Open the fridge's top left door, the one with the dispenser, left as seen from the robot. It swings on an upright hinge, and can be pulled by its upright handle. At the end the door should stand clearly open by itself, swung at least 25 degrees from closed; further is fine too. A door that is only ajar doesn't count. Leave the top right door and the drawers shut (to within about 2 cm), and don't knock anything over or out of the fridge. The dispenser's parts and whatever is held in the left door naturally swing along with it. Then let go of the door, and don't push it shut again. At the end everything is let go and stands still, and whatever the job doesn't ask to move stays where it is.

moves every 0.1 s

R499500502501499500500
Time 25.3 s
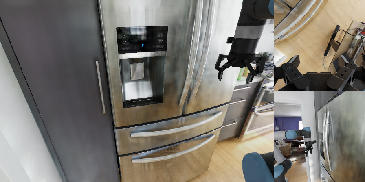C526 R594554372500600500591500459085

R498500508504498501500
R495499516508496502500
R493499523512494503500
R490497529515491503500
R488495534518489502500
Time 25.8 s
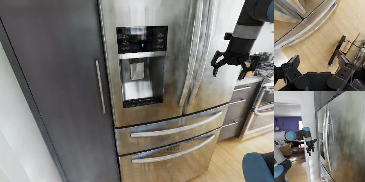C526 R591552381496598517594509467085

R486491537521487502500
R484487537523486502500
R483482536525485501500
R482478533526484500500
R481475529527484498500
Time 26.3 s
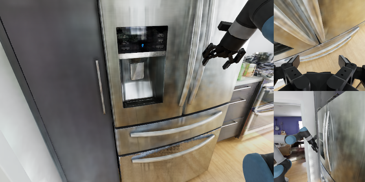C526 R584543398488585551598517495085

R481473524526484498500
R481472519525485497500
R482471513524486496500
R484473508522488495500
R486476504520489495500
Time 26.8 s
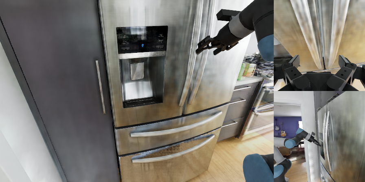C526 R576529406478561576597507522085

R488481501516491496500
R490487499512493497500
R494493499507496498500
R497499499503498499500
R499502499
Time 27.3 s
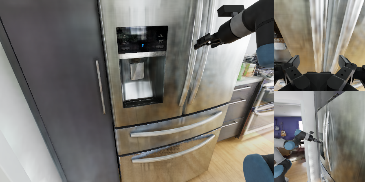C526 R573524406474549583595500530085

R499503499
R499503499
R499503499
R500502499
hold
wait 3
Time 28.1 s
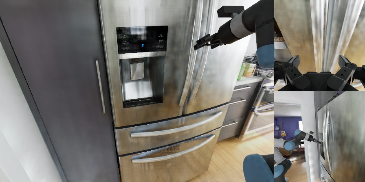C526 R573524406474550583595500530085

R498497505500500500471
R496494509500500500471
R494490513500500500472
R495490513500500500487
R495489513
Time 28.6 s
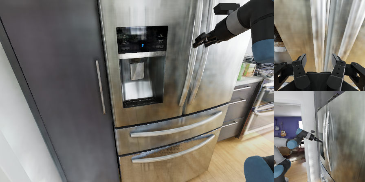C526 R571522410474550582595500530056

R495489513
R495489513
R495489513
R496489513
R497491510
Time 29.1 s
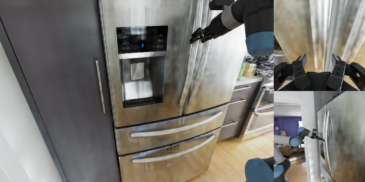C526 R569517415474550582595500530056

R497492509500500500488
R497493508500500500488
R498493507500501500475
R499496505500501500485
R500497502500500500487
